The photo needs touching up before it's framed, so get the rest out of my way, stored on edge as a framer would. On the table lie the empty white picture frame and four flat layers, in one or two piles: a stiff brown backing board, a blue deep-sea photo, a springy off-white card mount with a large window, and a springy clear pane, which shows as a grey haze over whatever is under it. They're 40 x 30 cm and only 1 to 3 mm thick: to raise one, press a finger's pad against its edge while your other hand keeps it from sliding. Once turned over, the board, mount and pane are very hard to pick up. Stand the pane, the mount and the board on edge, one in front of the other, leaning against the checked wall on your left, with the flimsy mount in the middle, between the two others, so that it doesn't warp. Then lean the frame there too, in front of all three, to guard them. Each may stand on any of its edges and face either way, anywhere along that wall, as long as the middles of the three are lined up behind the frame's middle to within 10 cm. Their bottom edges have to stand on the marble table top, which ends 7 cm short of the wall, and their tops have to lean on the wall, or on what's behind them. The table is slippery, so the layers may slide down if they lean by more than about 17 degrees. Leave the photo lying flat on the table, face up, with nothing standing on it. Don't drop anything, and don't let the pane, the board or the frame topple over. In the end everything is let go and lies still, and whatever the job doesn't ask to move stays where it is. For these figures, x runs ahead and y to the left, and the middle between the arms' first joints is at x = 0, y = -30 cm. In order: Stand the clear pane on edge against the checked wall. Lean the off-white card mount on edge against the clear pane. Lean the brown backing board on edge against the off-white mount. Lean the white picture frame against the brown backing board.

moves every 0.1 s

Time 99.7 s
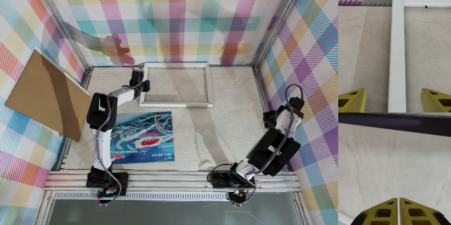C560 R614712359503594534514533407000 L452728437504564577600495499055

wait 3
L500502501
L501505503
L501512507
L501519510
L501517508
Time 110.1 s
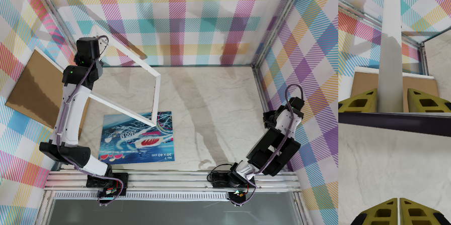C560 R614712359503594534514533407000 L409635399455541579566575499027

L476432459516495510490
L480437463516496508490
L476436462517495510490
L475436461517496511490
L480440466518497508490
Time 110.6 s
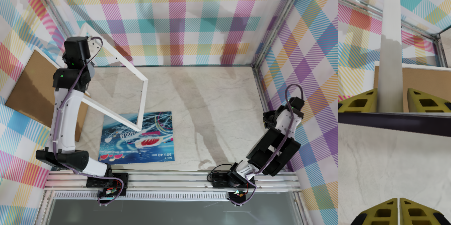C560 R614712359503594534514533407000 L400628393448535578555584498027

L477442468518497510490
L475446470518498512490
L468451473517498514490
L466453474517499516490
L467454478518501517490
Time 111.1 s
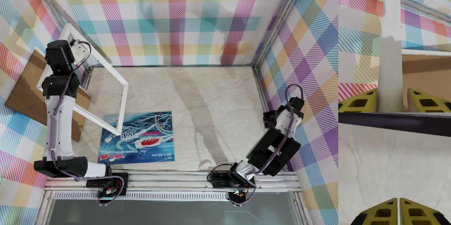C560 R614712359503594534514533407000 L385625389440528575541591499027

L469454480518503518490
L470456482519504517490
L472457484519505517490
L474460485518506515490
L477461486518506515490
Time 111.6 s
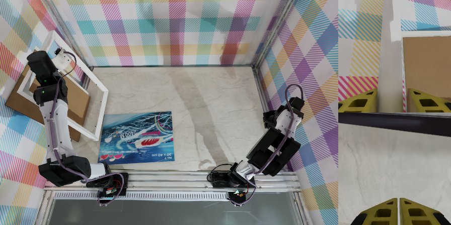C560 R614712359503594534514533407000 L365631387436523573530595497027

L491456487518506513490
L496458489517506512490
L496460491516507511490
L493466490515505510490
L492472490513504509490
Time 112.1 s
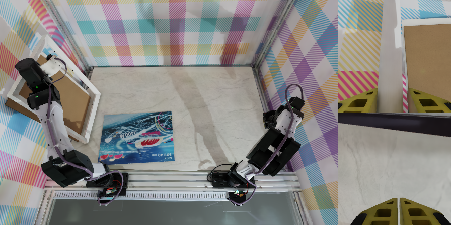C560 R614712359503594534514533407000 L355634386437520575527596496027

L498475494511504508490
L502477496509504507490
L505476497509503507490
L505480497507503507490
L504483497506502506490
